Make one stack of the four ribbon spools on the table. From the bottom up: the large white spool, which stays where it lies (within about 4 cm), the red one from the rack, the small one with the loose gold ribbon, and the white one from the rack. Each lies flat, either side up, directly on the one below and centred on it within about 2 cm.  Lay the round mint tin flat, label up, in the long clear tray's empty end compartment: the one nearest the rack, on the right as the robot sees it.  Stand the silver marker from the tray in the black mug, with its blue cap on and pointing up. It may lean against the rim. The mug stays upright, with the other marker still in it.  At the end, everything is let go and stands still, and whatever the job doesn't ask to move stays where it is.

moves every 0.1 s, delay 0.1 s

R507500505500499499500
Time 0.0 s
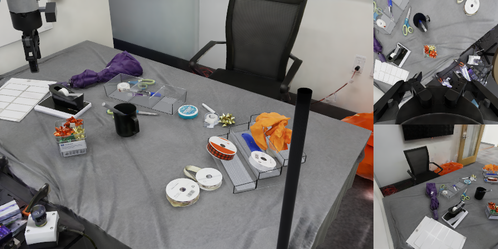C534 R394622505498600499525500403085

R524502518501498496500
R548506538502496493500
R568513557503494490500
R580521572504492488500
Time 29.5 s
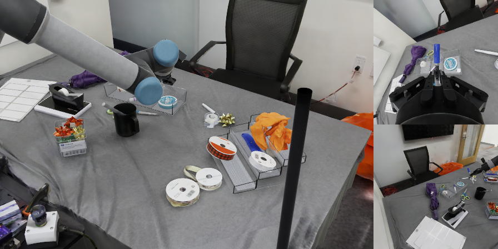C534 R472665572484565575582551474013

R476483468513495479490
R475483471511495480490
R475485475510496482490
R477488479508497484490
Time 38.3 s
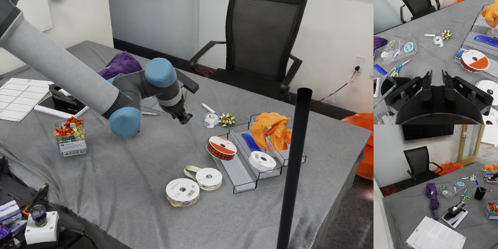C534 R498677519516586549572524435028

R563518470483529503500
R557515473485527501500
R549511476487525500500
R539508481489521499500
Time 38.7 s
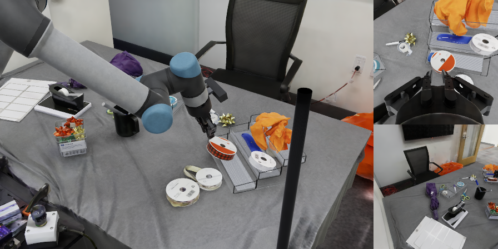C534 R518682510525593525547511413028

R528505486492516499500
R517504492495509499500
R507504497498504499500
R501503501
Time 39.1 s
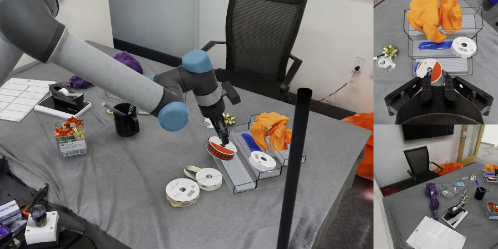C534 R531683503531595509526500404028

R499503502
R499502502
R499502502
R499502502
R499502501
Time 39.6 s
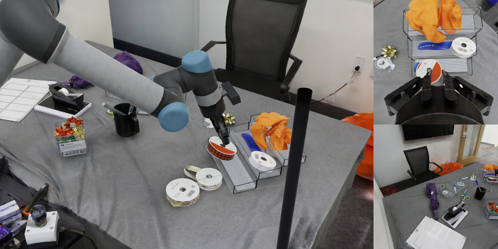C534 R531684503531595508526500403028

hold
hold
hold
R502505501500500500522
R503509501500500500522
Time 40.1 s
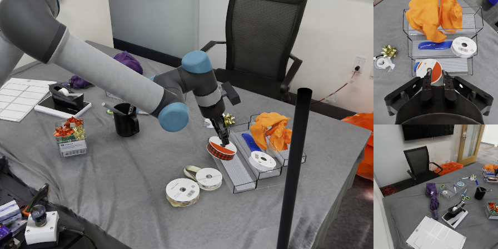C534 R531684504531595508526500403028

R504511501501500500522
R503509501501500500509
R503508501
R504507500
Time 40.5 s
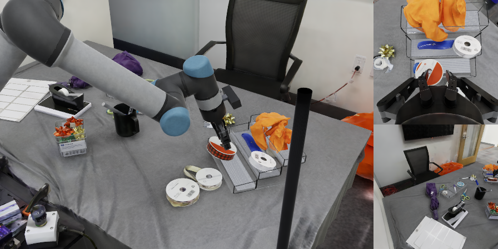C534 R531688504531595509526501404050

R504506500
R503504500
R503504500
R503504500
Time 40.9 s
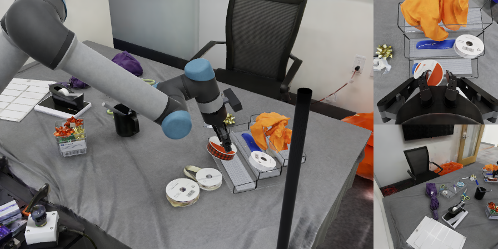C534 R532690504531595509526501404050

R503504500
R502503500
R502503500
R502503500
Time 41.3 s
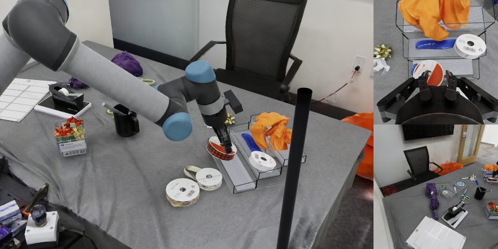C534 R533692504531595509526501404050

R502502500
R502502500
R502502500
R502502500
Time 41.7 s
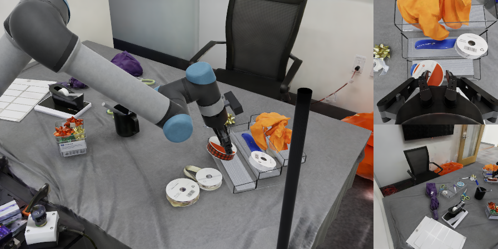C534 R533693504531595509526501404050

R502501500
R502502500
R503502500
R503502500
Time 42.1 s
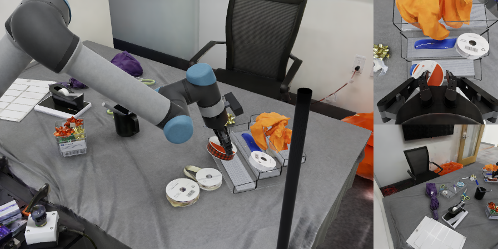C534 R533694505531595509526501404050

R502501500
R501502500
R502502500
hold
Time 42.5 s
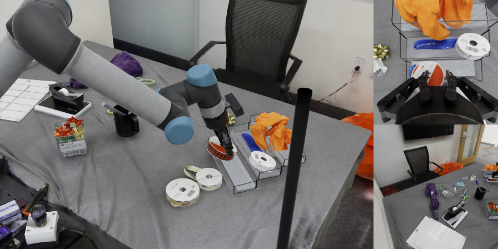C534 R534695505531595509526501404050

hold
hold
hold
R500499500500500500460
R500499500500500500460
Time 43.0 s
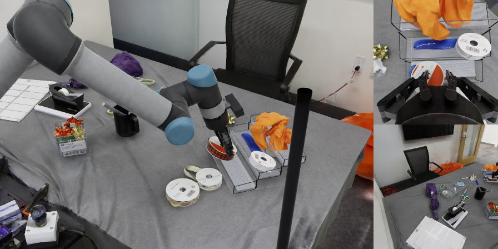C534 R534695505531595509526501404050

R500499500500500500460
R500500500500500500462
R500500500500500500461
R500500500500500500461
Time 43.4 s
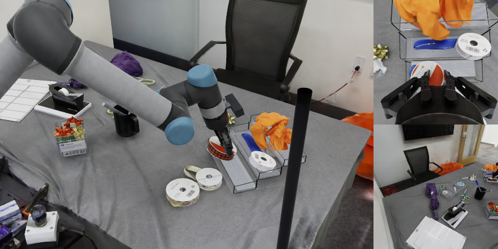C534 R534695505531595509526501404038

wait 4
R499492500
R497484499
R493474498
R490470498
R489466497
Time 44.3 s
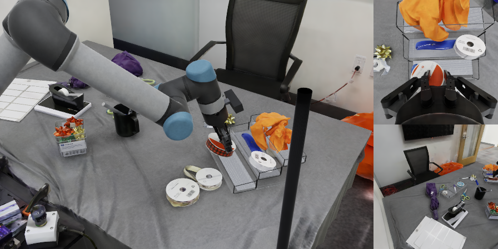C534 R533690504531595509526501404038

R489465497
R493476497
R496488498
R500497499
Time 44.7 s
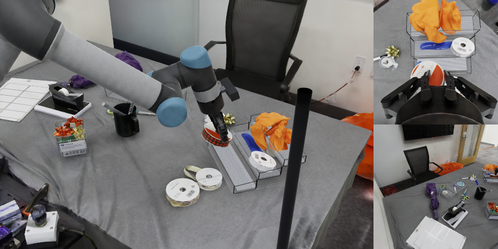C534 R529681504531595509526501404038

R500497499
R500497499
R500497499
R500498499
R500498499
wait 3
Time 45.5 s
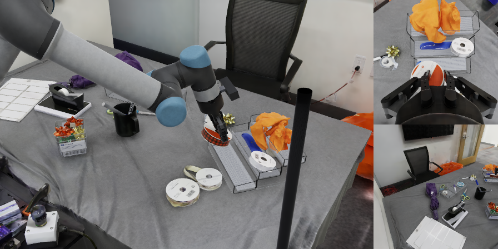C534 R529680504531595509526501404038

hold
R500501497500500499490
R499504490501500498490
R496509478502501496490
R493514467503501494490
R488516458504501493490
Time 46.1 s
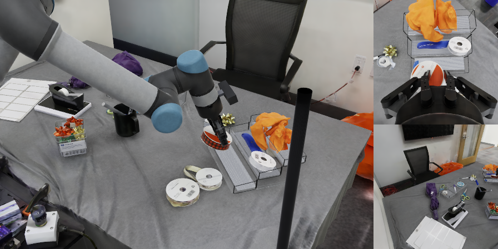C534 R528682499534593510526501403038

R484517453504500491490
R477515450504500490490
R472513450503500489490
R467509451503500489490
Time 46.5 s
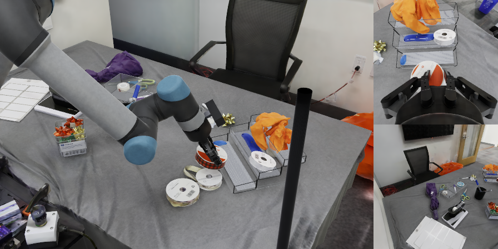C534 R522688482544588515526503403038

R464506455502500489490
R463503460501500489490
R464500467500500490490
R469497474500500492490
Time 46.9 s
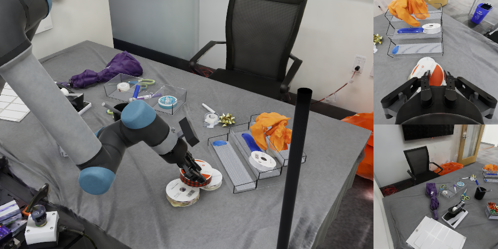C534 R510690466556581517526502403038

R475496482500500494490
R484497489500500496490
R492500495
R498500499
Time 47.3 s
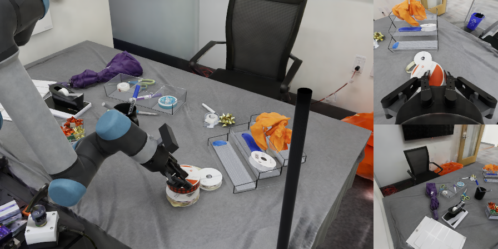C534 R501689460562577517526500403038

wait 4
R500504500
R500505501
R500507501
R500506501
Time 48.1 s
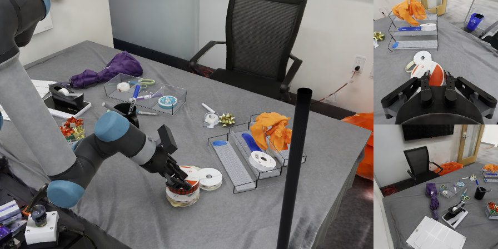C534 R501689460562576517526500403038

R500507501
R500506501
R500506501
R500505501
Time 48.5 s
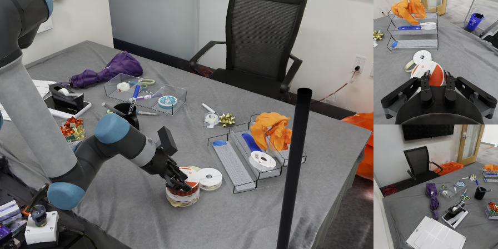C534 R501691460562576517526500403038

R500505501
R500505501
R500505501
R500505501
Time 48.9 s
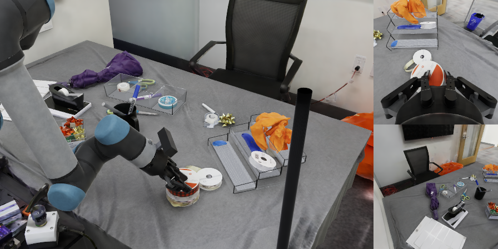C534 R501692460562576517526500403038

R500505501
R500505501
R500505501
R500505501
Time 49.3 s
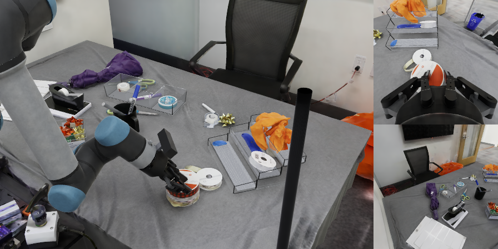C534 R501693460562576517526500403038

R500505501
R500505501
R500504501
R500503501
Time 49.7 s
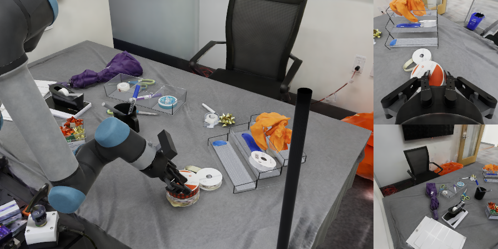C534 R501693460562576517526500403038

R500502501
R500502501
hold
hold
R500500500500500500514
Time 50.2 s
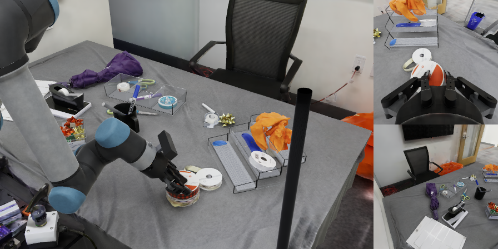C534 R501694460562576517526500403038

R500500500500500500510
R500500500500500500510
R500500500500500500507
hold
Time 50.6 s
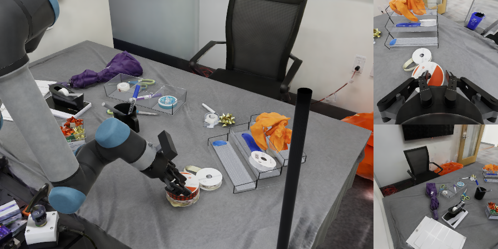C534 R501694460562577517526500403048

hold
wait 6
R500478500
R500455500
R500458500
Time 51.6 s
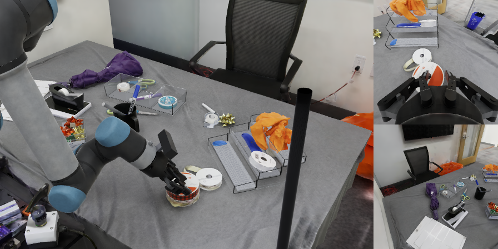C534 R501690460562577517526500403048

R500480500
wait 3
R502501501500501501500
R508506505501502504500
R517511510501505509500
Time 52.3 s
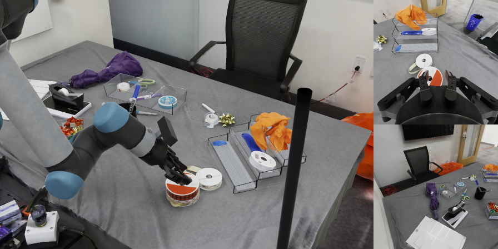C534 R501683460562577516526500403048

R525517515502507513500
R529519520501508516500
R529520525500509517500
R527518529498509518500
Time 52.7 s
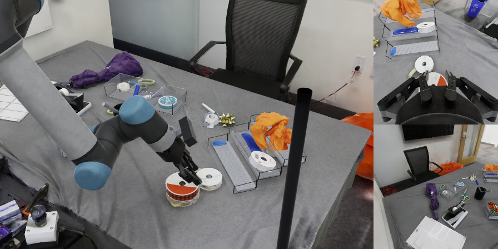C534 R510688466550586513517505402048

R524516531497510517500
R519512531496509515500
R514508528496508513500
R509505523496506510500
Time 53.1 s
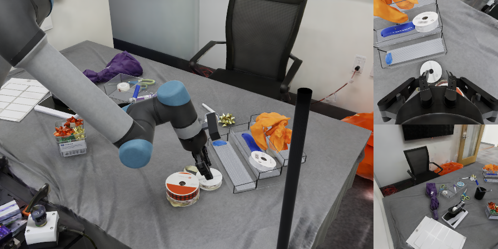C534 R518693477533594504504503400048

R506504514497504506500
R502504507498501503500
R500503501
R499502500
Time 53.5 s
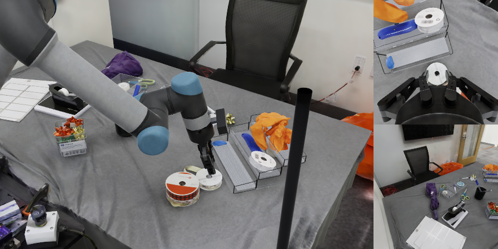C534 R520693481526597500500500400048

R500502500
R500502500
R500502500
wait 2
R502507500500500500537
R505512500500500500537
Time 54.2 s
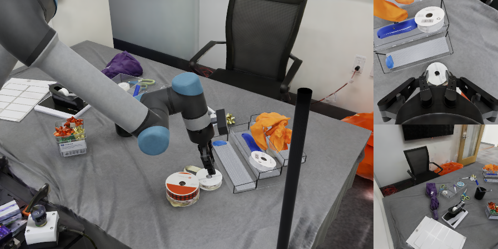C534 R520694481526597500500500400048

R507516500500500500536
R508514500500500500524
R507513499500500500511
R507512499
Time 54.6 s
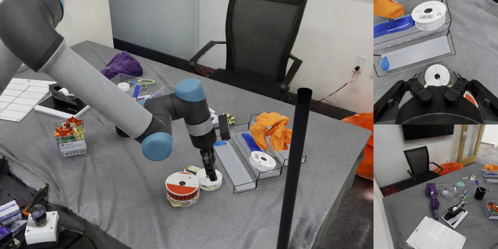C534 R522698482525597500500500400084

R505509499
R505508499
R504508499
R505509499
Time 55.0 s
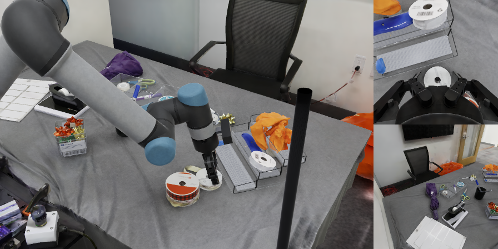C534 R524702482525597500500500400084

R504507499
R502505499
R500505499
R499505499
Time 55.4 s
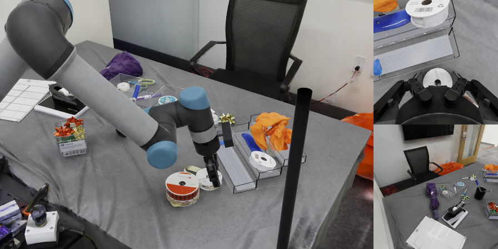C534 R525705482525597500500500400085

R498505499
R496503499
R495502499
R495502499
